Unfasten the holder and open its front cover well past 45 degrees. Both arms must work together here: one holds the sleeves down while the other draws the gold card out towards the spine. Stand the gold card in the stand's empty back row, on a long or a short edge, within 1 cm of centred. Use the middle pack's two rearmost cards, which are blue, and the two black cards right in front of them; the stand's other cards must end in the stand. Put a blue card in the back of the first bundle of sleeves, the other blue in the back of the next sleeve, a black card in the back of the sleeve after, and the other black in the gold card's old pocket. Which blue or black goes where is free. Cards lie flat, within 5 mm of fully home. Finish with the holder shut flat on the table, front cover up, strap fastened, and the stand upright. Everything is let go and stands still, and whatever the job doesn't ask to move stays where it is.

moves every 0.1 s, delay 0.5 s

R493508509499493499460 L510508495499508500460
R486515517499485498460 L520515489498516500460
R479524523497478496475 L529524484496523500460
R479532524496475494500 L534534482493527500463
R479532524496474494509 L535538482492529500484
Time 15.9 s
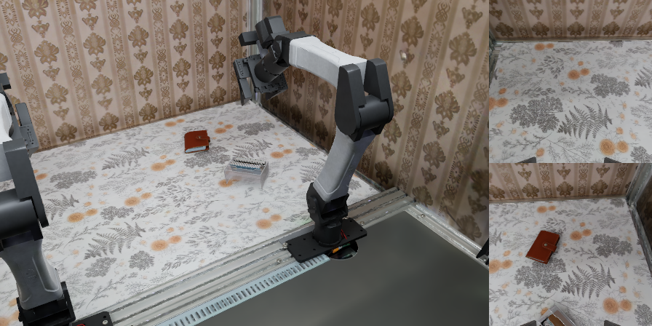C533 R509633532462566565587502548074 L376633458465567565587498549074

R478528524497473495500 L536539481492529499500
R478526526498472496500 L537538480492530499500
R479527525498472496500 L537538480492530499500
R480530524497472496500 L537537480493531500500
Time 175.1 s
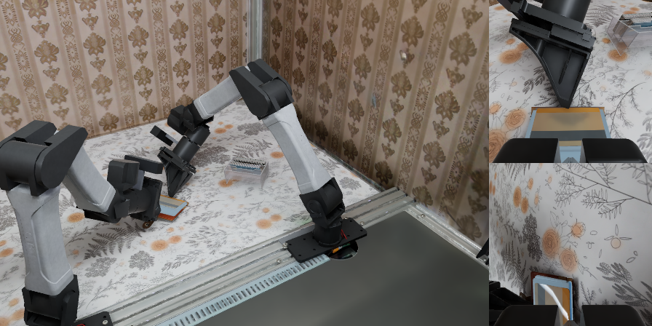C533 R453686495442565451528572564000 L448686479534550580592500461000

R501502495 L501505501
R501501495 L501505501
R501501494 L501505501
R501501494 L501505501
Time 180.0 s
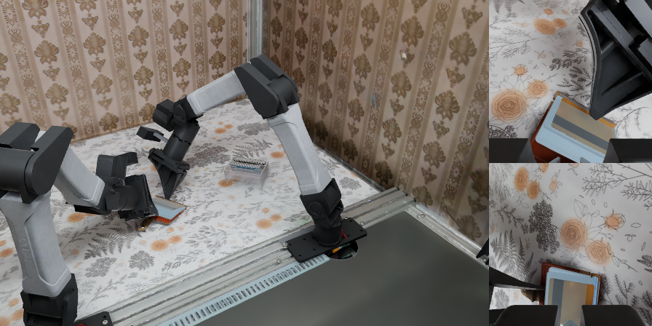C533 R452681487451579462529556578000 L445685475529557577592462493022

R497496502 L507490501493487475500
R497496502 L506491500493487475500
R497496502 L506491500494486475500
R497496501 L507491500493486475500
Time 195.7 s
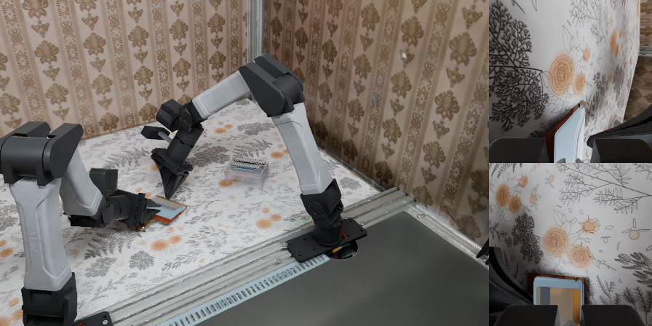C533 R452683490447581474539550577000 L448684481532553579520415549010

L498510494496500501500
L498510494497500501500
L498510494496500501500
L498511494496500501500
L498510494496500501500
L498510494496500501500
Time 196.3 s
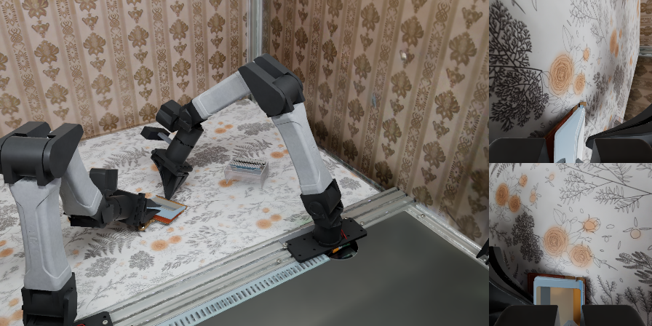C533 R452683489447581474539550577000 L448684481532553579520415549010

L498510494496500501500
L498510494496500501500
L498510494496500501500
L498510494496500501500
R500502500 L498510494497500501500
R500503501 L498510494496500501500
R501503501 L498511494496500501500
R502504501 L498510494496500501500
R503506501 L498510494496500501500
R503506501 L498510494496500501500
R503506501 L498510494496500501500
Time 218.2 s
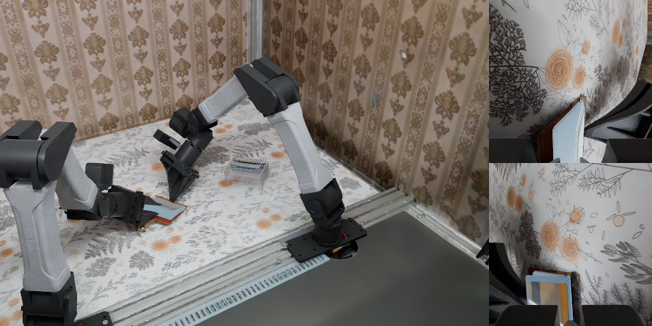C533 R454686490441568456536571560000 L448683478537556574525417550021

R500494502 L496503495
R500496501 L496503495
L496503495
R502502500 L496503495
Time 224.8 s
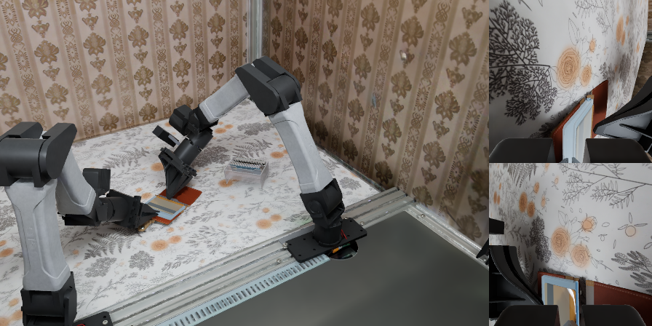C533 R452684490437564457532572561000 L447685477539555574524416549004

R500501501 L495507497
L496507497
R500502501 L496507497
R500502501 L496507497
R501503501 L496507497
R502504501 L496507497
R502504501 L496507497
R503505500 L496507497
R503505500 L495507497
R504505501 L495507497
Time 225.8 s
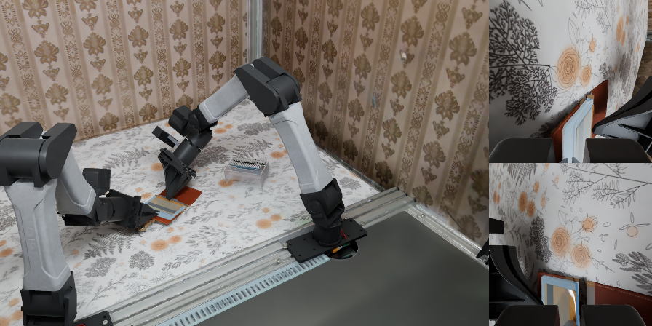C533 R452684490437564457532572561000 L447685477539555574524416549004

R505505503 L495507497
R505505504 L496507496
R505505504 L496507496
R505505504 L496507496
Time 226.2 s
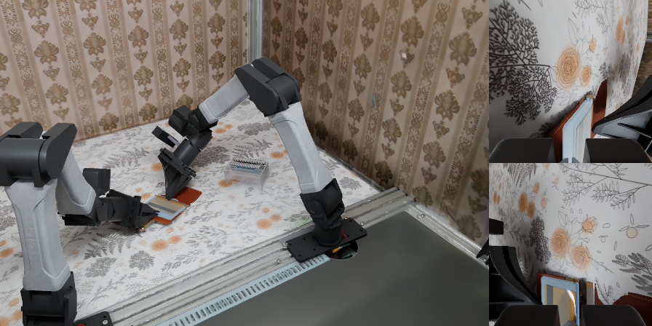C533 R452684490437564457532572561000 L447685477539555574524416549004

R506505506 L496507497
R506505506 L496507497
R505505506 L496507497
R505505506 L495507497
R505505506 L495507497
R505505506 L495507497
R505505506 L496507496
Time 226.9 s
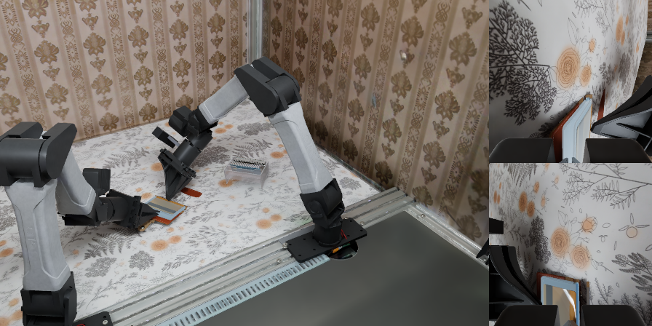C533 R452684490437564456531573561000 L447685477539555574524416549004

R505505505 L496507496
R504505505 L496507496
R503504505 L496507496
R502504504 L496507497
R500502503 L495507497
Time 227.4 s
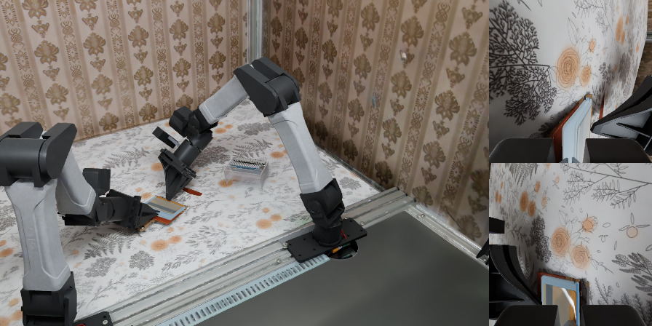C533 R452684490437563455531574560000 L447685477539555574524416549004

R497496499 L495507497
R498497499 L495507497
R498497499 L496507496
R498497499 L496507496
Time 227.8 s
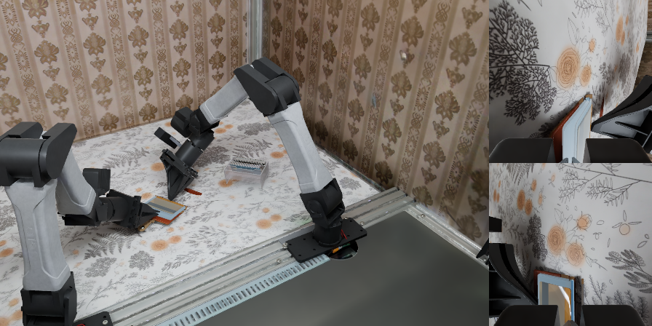C533 R453686491437564455532573560000 L447685477539555574524416549004

R498497499 L495507497
R498497499 L495507497
R498497499 L496507497
R498497500 L496507497
R499497500 L495507497
R499497502 L495507497
R500497503 L496507496
R501496504 L496507496
R501496505 L496507497
R500493504 L495507497
R500490504 L495507497
R499489503 L496507497
R498486503 L496507496
R497486502505499499512 L496507496
R496486501509499498512 L495507497
R495487501514499497510 L495507497
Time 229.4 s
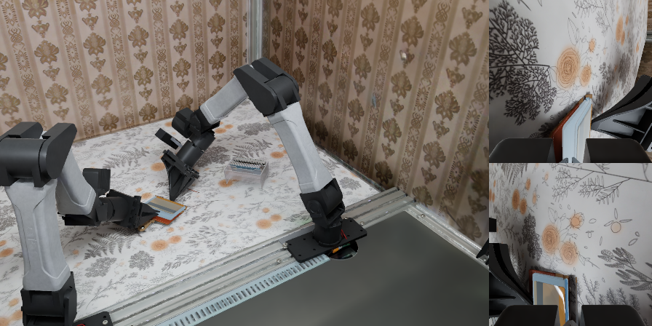C533 R454686491438565456533572561000 L447685477539555574524416549004

R496491502517500495500 L496507497
R496493502513500497500 L496507496
R497494500507500499500 L496507496
R497495499503501501500 L495507497
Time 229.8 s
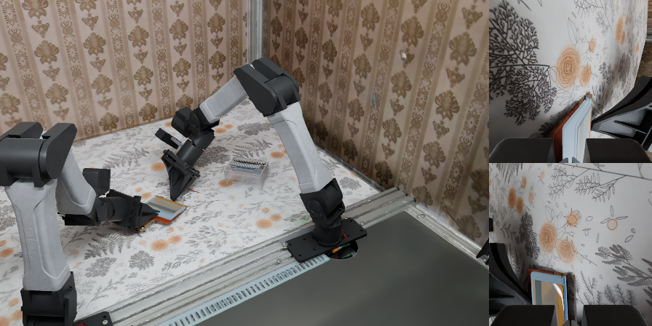C533 R455686491440567456535571561007 L447685477539555574524416549004

R497496498 L495507497
R497496497 L496507497
R499496496 L496507496
R500496495 L496507497
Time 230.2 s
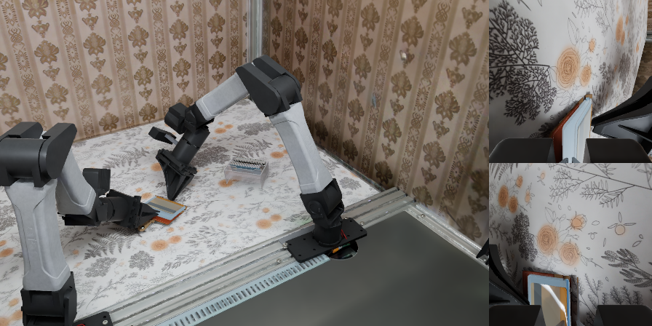C533 R454685492444575465538560570012 L447685477539555574524416549004

R500495495 L495507497
R500495495 L495507497
R500495495 L496507497
R500496496 L496507497
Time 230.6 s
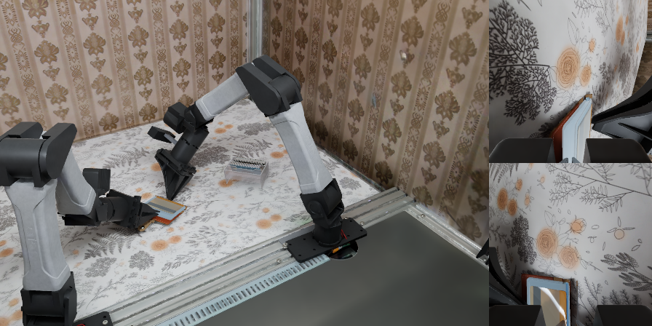C533 R453685492443575467538559571012 L447685477539555574524416549004

R500496497 L495507497
R500496497 L495507497
R500496497 L496507497
R500497497 L496507497
R500497498 L495507497
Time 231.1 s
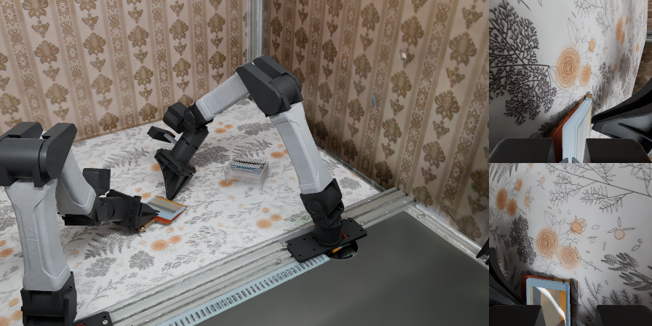C533 R453685492443576468538558572012 L447685477539555574524416549004

R499497498 L495507497
R499497498 L496507497
R499497499 L496507496
R499498499 L496507497
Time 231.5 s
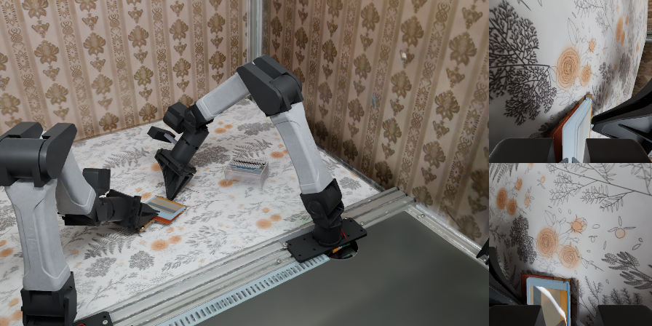C533 R453685492443576468538558572012 L447685477539555574524416549004

L495507497
L495507497
R499499499501499499500 L495507497
R499500499503499498500 L496507496
R498499500504500499500 L496507496
R498499503504500499500 L496507497
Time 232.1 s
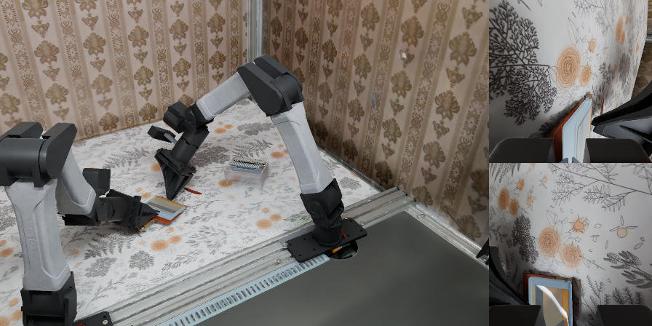C533 R453685491443576468538559572012 L447685477539555574524416549004

R499499506504501499500 L496507497
R499501506503501499500 L496507497
R499502506503501499500 L495507497
R499502505 L495507497
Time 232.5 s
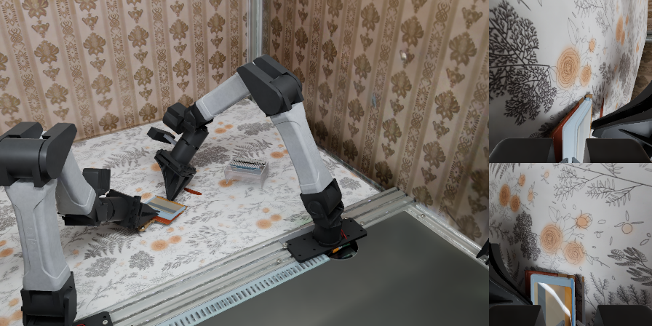C533 R453685490444576467538559571012 L447685477539555574524416549004

R499501505 L495507497
R498501504 L496507497
R498501503 L496507497
R498501503 L495507497
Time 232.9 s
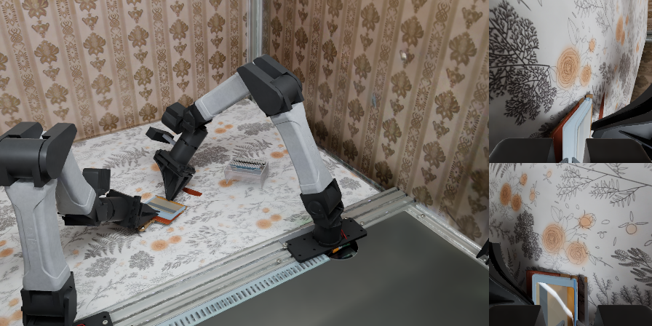C533 R453685490445577468538558572012 L447685477539555574524416549004

R498501503 L495507497
R498500503 L495507497
R498500503 L496507497
R498500502 L496507497
R499500502 L496507497
L495507497
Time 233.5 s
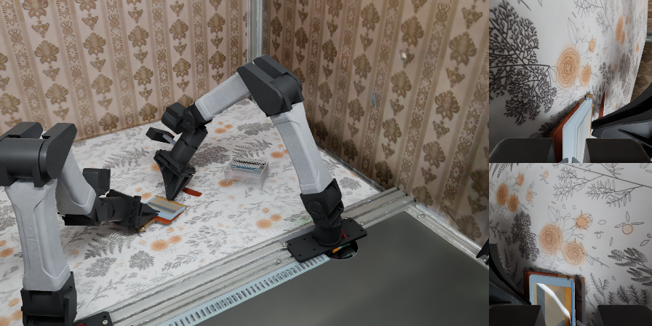C533 R453685490445577469538557573012 L447685477539555574524416549004

L495507497
L495507497
L496507497
L496507497
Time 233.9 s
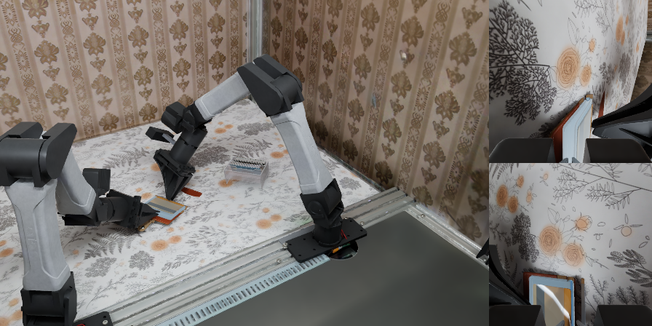C533 R453685491445577469538556573012 L447685477539555574524416549004

L496507497
L495507497
L495507497
L495507497
R500502500500500500495 L495507497
R500502500500500500495 L496507497
L496507497
R501502500500500500505 L496507497
L495507497
R501502500 L495507497
R501502499 L495507497
R501502499 L496507497
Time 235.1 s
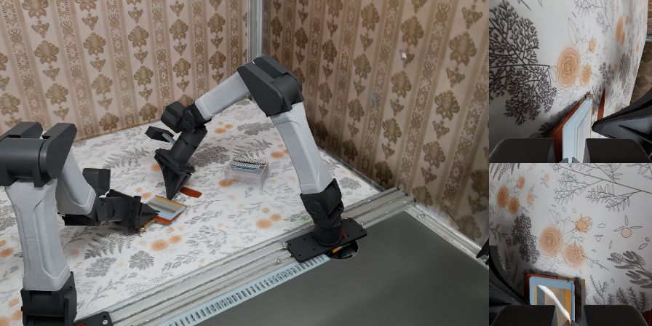C533 R453685491444577469538556573002 L447685477539555574524416549004

R501502499 L496507497
R501502499 L496507497
R502502499 L495507497
R502502499 L495507497
R502502499 L495507497
R501502499 L496507497
R501502499 L496507497
R501502499 L495507497
R501502499 L495507497
R502502499 L495507497
R502502499 L496507497
R502500499500500499496 L496507497
R501499499 L496507497
L495507497
L495507497
R502499500500500500509 L495507497
R501499501500500500509 L495507497
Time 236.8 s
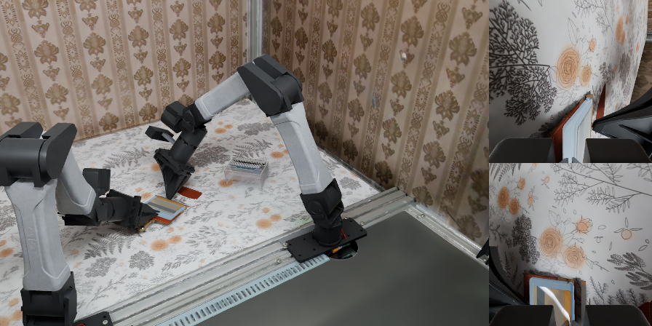C533 R452685491444577470538556574002 L447685477539555574524416549004

R501499500500500500509 L495507497
L496507497
L496507497
L496507497
L495507497
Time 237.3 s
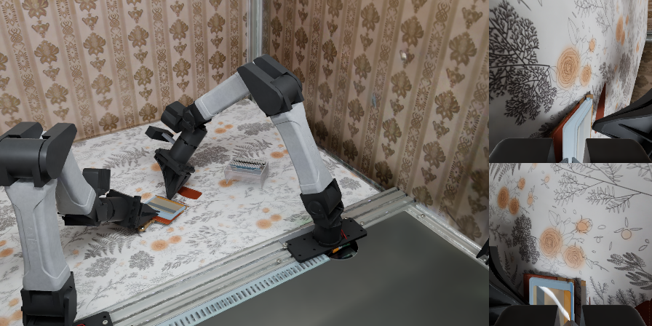C533 R452685491444577470538556574005 L447685477539555574524416549004

L495507497
L495507497
R501500500 L496507497
R501501500 L496507497
L496507497
L495507497
L495507497
L495507497
L496507497
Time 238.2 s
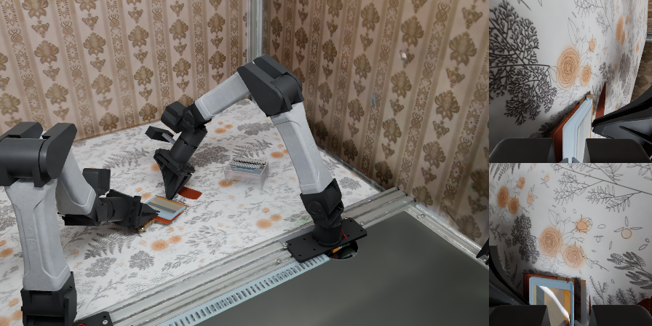C533 R453685491444577470538556574008 L447685477539555574524416549004

L496507497
L495507497
L495507497
L495507497
L495507497
L496507497
L496507497
L496507497
L495507497
L495507497
R499500500 L495507497
R499501500 L495507497
L496507497
R500502500 L496507497
R501503499 L495507497
R502504499 L495507497
R502505499 L495507497
R502505500 L496507497
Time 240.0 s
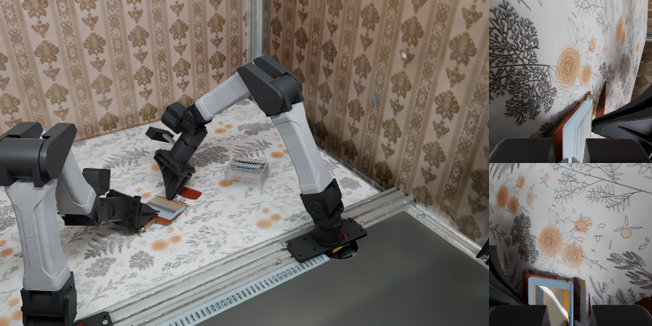C533 R453685491444577470538556574008 L447685477539555574524416549004

R503505500 L496507497
R503506499 L495507497
R504507499 L495507497
R504508500 L495507497
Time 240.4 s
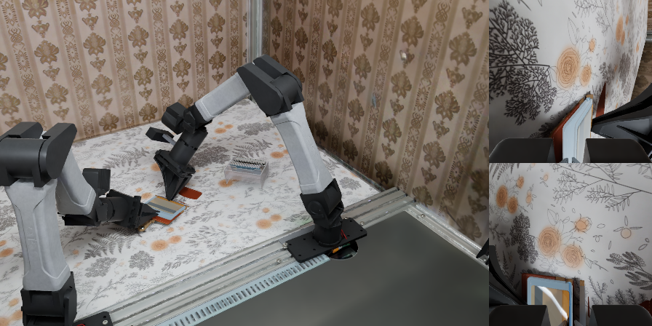C533 R453686491444577470537556574008 L447685477539555574524416549004

R505508501 L496507497
R505508502 L496507497
R506508503 L495507497
R506509504 L495507497
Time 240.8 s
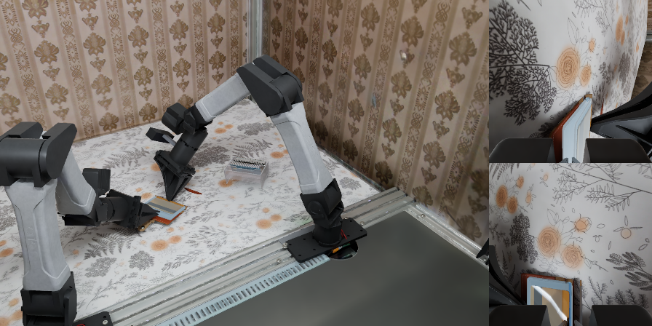C533 R453686491444577470537556574008 L447685477539554574524416549004

R506509504 L495507497
R506509504 L495507497
R506509504499501497500 L495507497
R506509504499501497500 L496507497
